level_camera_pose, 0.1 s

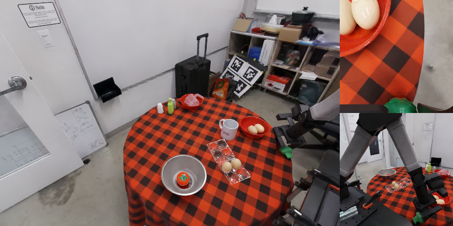R 564 713 557, -5 94 34, 100 3 9, 74. Camera 747, -3 63 78, 100 5 0
R641678389495594534600503509074

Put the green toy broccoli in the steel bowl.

R642680388496595532600501508074
